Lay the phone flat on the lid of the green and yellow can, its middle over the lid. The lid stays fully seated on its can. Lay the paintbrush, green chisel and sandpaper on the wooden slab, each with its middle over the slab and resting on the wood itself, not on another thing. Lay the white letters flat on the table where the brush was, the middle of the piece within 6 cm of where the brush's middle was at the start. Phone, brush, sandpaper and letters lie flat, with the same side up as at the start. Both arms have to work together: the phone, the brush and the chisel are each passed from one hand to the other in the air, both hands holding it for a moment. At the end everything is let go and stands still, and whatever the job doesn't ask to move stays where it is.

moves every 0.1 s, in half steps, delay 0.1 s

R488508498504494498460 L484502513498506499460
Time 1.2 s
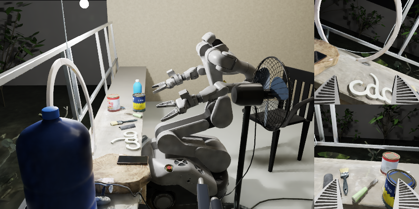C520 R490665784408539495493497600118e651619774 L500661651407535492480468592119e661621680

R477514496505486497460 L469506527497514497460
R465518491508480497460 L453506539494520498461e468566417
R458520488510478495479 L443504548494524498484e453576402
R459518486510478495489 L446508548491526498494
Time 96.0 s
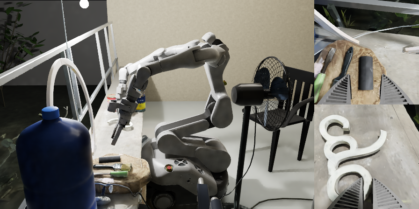C520 R425713770491588454402500518018e513611813 L439675586460592494486500599065e542556609

R500510500
R500510497
R500508497
R500504497
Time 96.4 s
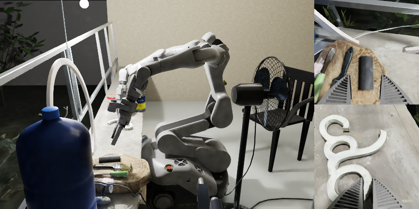C520 R425715771491588454402500518018e513612811 L439675586460592494486500599065e542556609

hold
R500498497
R500498497
R500498497
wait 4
R500504500
R500506500
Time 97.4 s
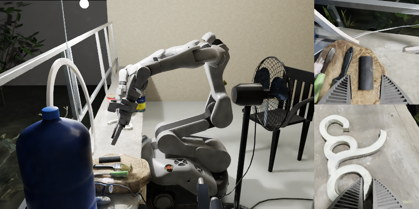C520 R425715771492588453402500518018e513613810 L439675586460592494486500599065e542556609

R500504500500500500525
R500502500500500500525
R500500500500500500517
hold
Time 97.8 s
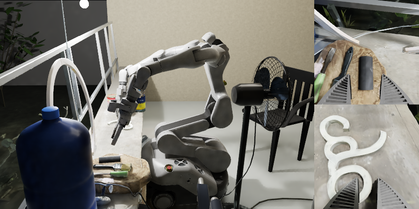C520 R425716770492588453402500518039e513613810 L439675586460592494486500599065e542556609

hold
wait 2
R499486502
R499474504
R498444512
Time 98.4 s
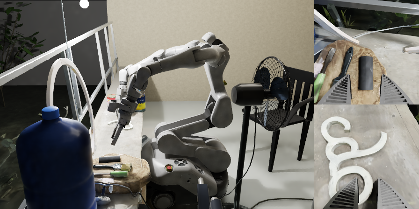C520 R426714770492588453402501517040e513612812 L439675586460592494486500599065e542556609

R497420516
R492406519
R494408519
R496430517
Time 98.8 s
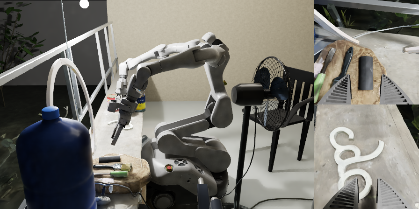C520 R426700772492588453401501517040e515603819 L439675586460592494486500599065e542556609

R495452512
R498478509
R499492504
hold
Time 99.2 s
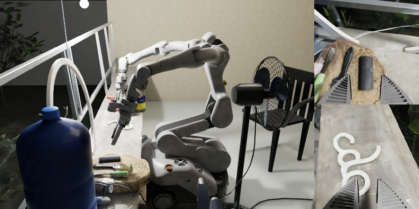C520 R425692773492588453402500517040e515598822 L439675586460592494486500599065e542556609

hold
R499500504
R499500504
hold
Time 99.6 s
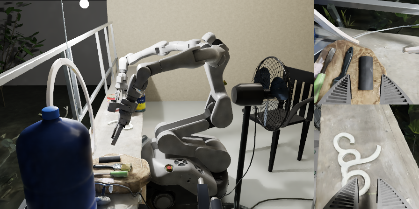C520 R426692774492588453402500517040e515598822 L439675586460592494486500599065e542556609

hold
hold
hold
hold
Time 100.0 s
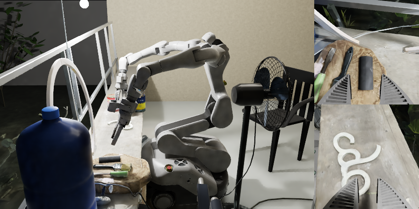C520 R426692774492588453402500518040e515598822 L439675586460592494486500599065e542556609

hold
hold
hold
hold
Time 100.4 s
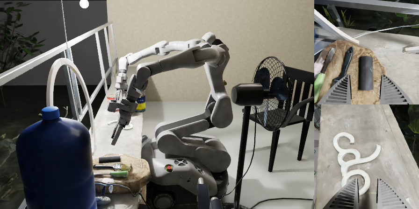C520 R426692774492588453402500518040e515598822 L439675586460592494486500599065e542556609

done
